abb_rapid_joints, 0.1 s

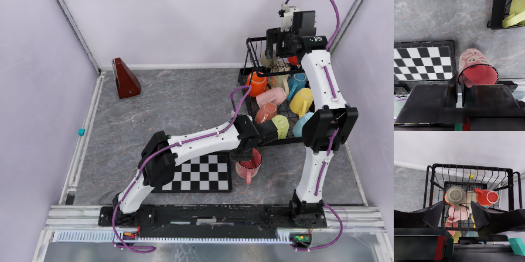R joints 4 120 127 -43 -5 -4, 561 -256 283, 80 14 -58, 17 -99 0, 77. L joints -68 126 116 -73 -18 -65, 187 -100 123, 33 -1 -94, -2 -100 0, 6. Camera -171 20 942, 50 3 -87, 1 -100 -3
T_ROB_R: MoveAbsJ [3.6,120.0,127.0,-43.2,-4.6,-3.6], vmax, fine, tool0;
T_ROB_R: g_MoveTo 77.4;
T_ROB_L: MoveAbsJ [-68.5,125.5,116.0,-72.7,-18.4,-65.5], vmax, fine, tool0;
T_ROB_L: g_MoveTo 6.4;

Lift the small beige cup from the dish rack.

T_ROB_R: MoveAbsJ [2.9,122.1,125.9,-40.9,-8.8,-6.6], vmax, fine, tool0;
T_ROB_R: g_MoveTo 78.5;
T_ROB_L: MoveAbsJ [-69.0,128.1,117.8,-74.0,-18.6,-67.1], vmax, fine, tool0;
T_ROB_L: g_MoveTo 0.0;
